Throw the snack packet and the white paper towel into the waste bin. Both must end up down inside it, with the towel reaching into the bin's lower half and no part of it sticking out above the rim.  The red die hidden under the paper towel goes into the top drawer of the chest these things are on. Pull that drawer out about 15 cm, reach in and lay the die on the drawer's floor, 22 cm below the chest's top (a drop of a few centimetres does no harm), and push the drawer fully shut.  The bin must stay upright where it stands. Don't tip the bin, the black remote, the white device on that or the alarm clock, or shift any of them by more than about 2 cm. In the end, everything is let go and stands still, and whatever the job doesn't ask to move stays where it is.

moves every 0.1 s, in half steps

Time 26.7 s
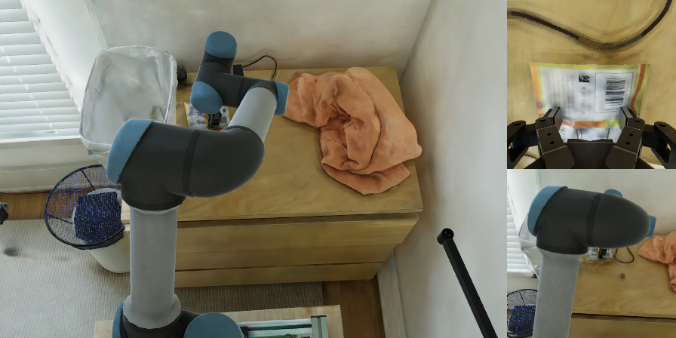C563 R466834462483598495520499402062

R501490502
R502492503
R502492503
R502494503
R501494502
R501496502
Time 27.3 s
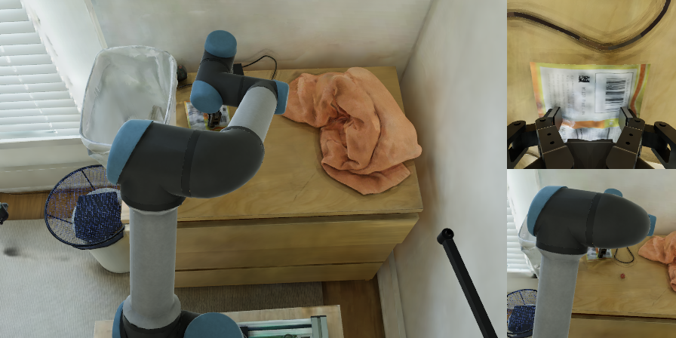C563 R466833463483598496520499402062

hold
hold
hold
R504486502
R515452507500502500490
R528402512500504500490
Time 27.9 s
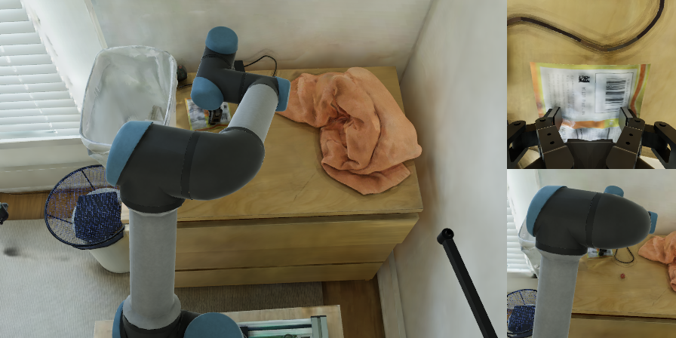C563 R467828463483598496519499402062

R542350512500506500490
R549308505500508500490
R554278487502508499490
R552260466502508499490
R546256444502508499490
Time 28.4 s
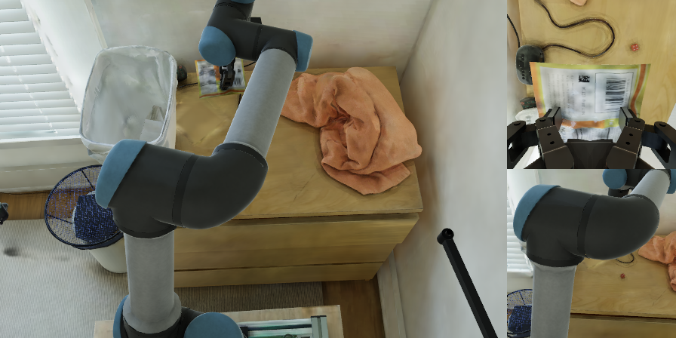C563 R478782461483598497514500401062

R538264428500510500490
R527286416500508500490
R517318415500506500490
R507362425500504500490
R502416450
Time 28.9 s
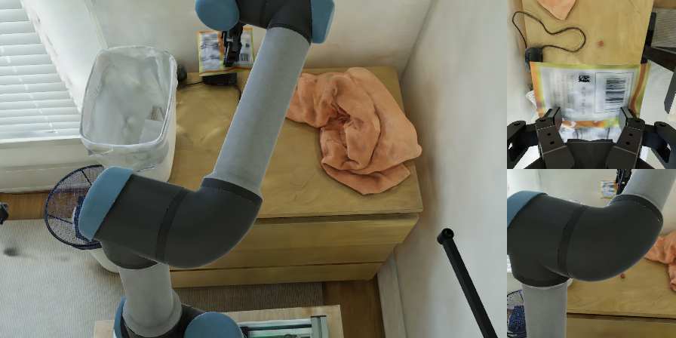C563 R483740443483598498508500400062

R501464477
R501492494
hold
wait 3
R485510503500502500490
R442532508500504500490
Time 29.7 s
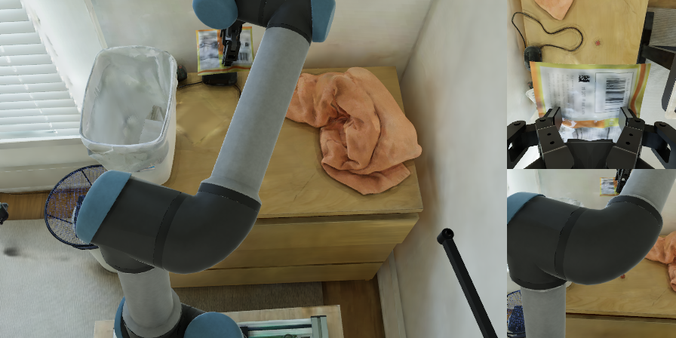C563 R481738442483598498507500400062

R384562512500508500490
R331588505500510500490
R301604489500512500490
R290608470500512500490
R304602455500512500490
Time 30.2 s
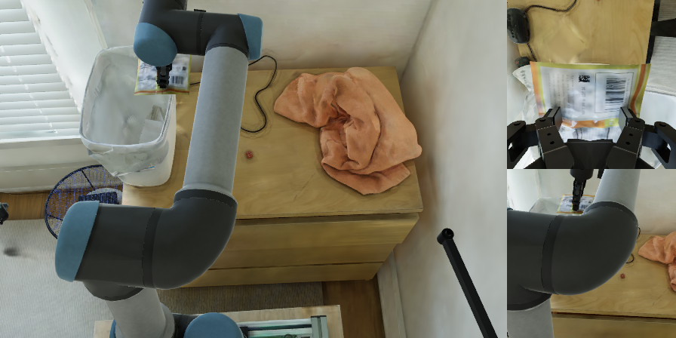C563 R443758440483599500499500400062

R339584450500510500490
R397556459500506500490
R451526478
R485508493
hold
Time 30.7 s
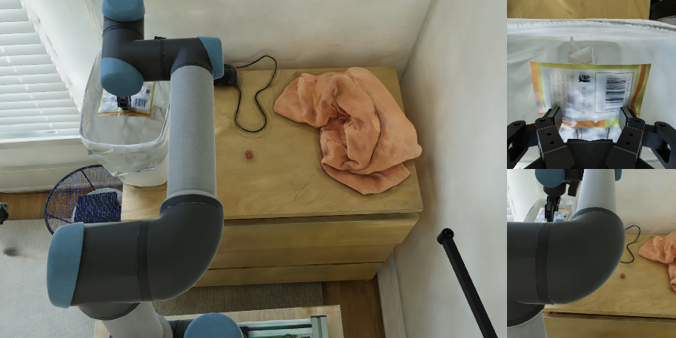C563 R425767434483599501495500400062

hold
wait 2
R499492498498500501522
R500484500498500501522
R500486500500500500522
R501494502500500500517
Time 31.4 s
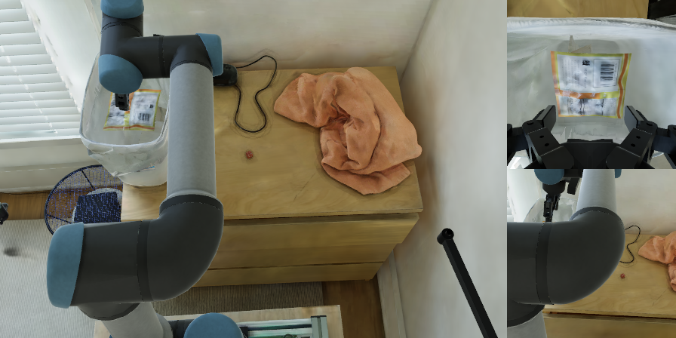C563 R425765434483598500495500400082

R500500500500500500505
hold
hold
hold
hold
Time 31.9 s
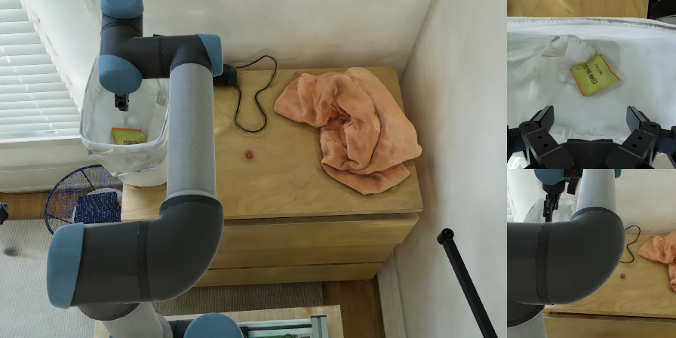C563 R425765434483598500495500400085

R516496499
R554484490504500499500
R606470473509498499500
R650460453515496497500
R678456431515496494500
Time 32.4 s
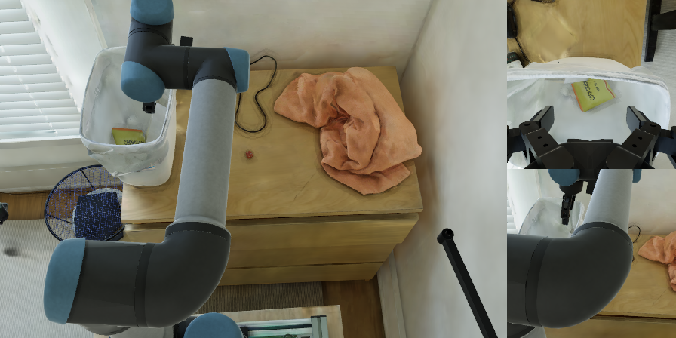C563 R445760428484598506497506400085

R691458407516496491500
R687466388516496489500
R668478374515494487500
R642490371514494485500
R615500377510496486500
